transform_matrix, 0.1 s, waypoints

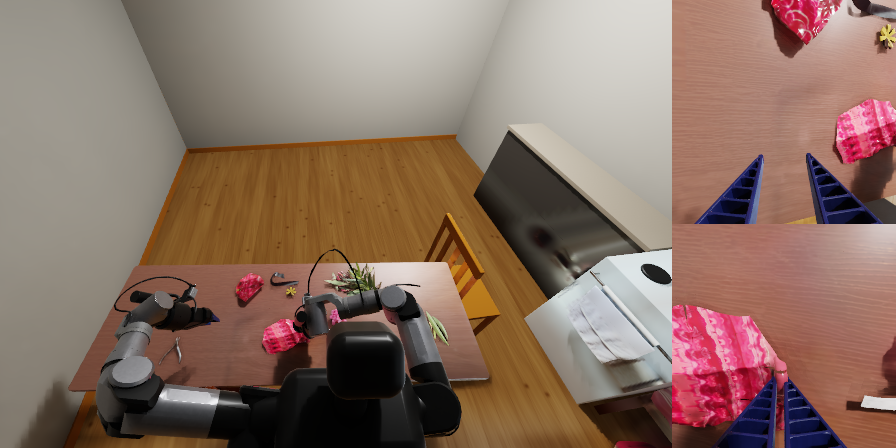R 343 127 34, 29 19 -94, 16 -98 -14, 8. L 338 482 139, 31 -33 -89, 10 -92 37, 40. Camera -91 50 1168, 67 -4 -74, -4 -100 2
right matrix: 0.944 0.162 0.288 0.343 0.111 -0.976 0.187 0.127 0.311 -0.145 -0.939 0.034; gripper: 0.008
left matrix: 0.946 0.099 0.308 0.338 0.203 -0.923 -0.326 0.482 0.252 0.371 -0.894 0.139; gripper: 0.040

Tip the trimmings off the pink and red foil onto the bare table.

right matrix: 0.944 0.164 0.288 0.343 0.109 -0.974 0.199 0.123 0.313 -0.156 -0.937 0.030; gripper: 0.000
left matrix: 0.946 0.099 0.308 0.338 0.202 -0.924 -0.325 0.483 0.252 0.370 -0.894 0.139
